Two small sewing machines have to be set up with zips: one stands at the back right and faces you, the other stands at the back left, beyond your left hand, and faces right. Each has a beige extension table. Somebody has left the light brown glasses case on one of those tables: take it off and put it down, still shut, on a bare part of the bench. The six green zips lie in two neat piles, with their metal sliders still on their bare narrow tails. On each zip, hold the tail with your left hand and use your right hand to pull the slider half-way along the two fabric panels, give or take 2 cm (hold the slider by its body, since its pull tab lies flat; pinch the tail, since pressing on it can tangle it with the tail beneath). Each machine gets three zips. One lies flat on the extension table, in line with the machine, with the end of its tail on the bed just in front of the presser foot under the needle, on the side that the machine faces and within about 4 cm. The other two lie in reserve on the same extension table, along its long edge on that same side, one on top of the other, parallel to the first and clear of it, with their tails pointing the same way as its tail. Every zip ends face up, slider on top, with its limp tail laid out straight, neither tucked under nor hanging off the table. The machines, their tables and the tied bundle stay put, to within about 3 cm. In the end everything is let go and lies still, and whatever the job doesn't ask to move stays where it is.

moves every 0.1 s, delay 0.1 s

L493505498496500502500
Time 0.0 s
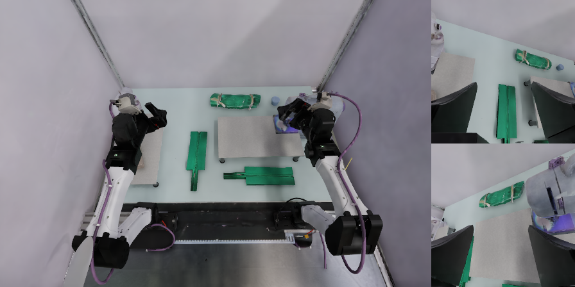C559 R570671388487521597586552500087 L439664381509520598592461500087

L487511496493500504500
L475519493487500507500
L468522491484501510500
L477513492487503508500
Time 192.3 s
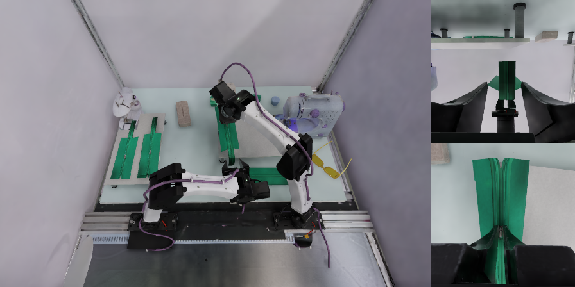C559 R509691392492581558599501512008 L514707348491562578401500489053

R505502498499502498500
R505502498499502498500
R505502498499502497500
R504502498
R504501499
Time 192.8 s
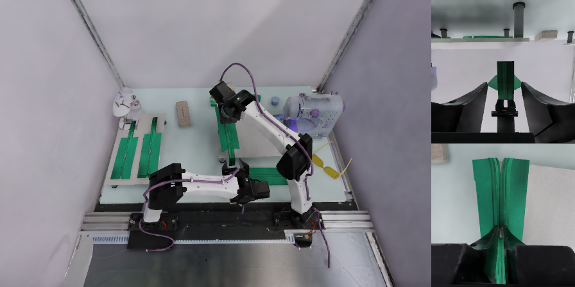C559 R509692391493582557599500512008 L514707348491562578401499489053

R502499500
R500496501 L498501488
R499495501 L496501475499497499500
R502497501501496501500 L484500467495493499500
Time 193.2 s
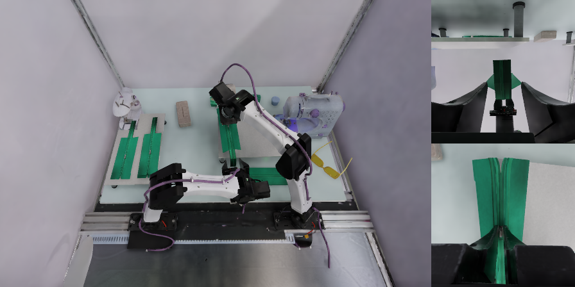C559 R510692391496582557599498510008 L514707347490562577401500487053

R505500500500493501500 L474501462492489498500
R507502499499491500500 L466502467490487499500
R512500497498484501500 L455503475487483498500
R517492498499480503500 L449500480486481497500
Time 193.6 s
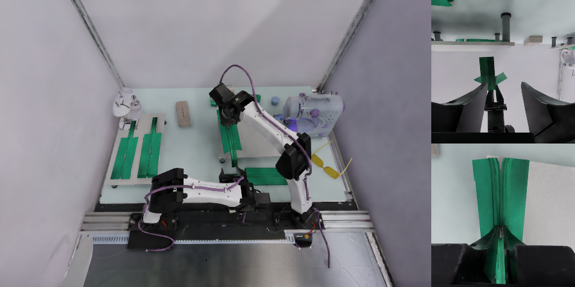C559 R511695391496583555599496514008 L509707338484565574402500479053

R516488498500480504500 L455498483487484496500
R516485499501477505500 L449498486486483496500
R513488498501473505500 L445502489484481496500
R509492497501476504500 L453505491486484498500
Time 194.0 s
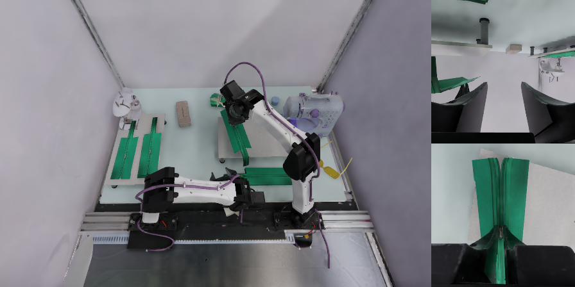C559 R518695391488585551596497527008 L499706335478573565407503465053

R511494497500474503500 L454504491485483497500
R513493497500472503500 L456503489484482495500
R516495496500468503500 L453504489482480494500
R520495496500466503500 L452501489481479492500
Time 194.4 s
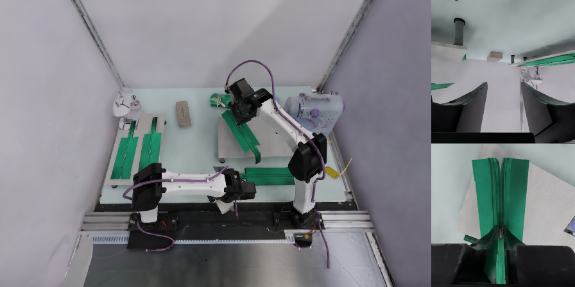C559 R523696391479587545589498545008 L488706335472581552414503449053

R520494495500465503500 L457501488481479490500
R517495494500464503500 L460502487480480490500
R517497491499463503500 L464503487480480489500
R517498489499463503500 L466503487480481488500
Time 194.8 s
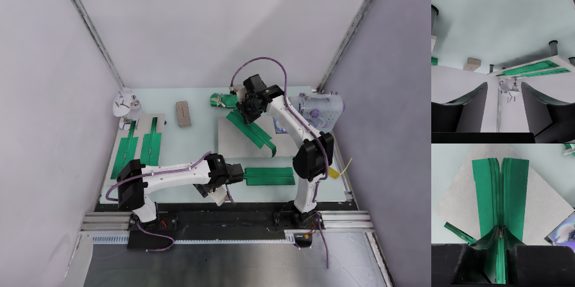C559 R531696393470588537575498566008 L476703336472590534428504431053

R516499490499463503500 L469503487481481487500
R515501492499463503500 L472502486482482486500
R513502494499463503500 L475502486483483484500
R512506496498464503500 L478502486483483483500
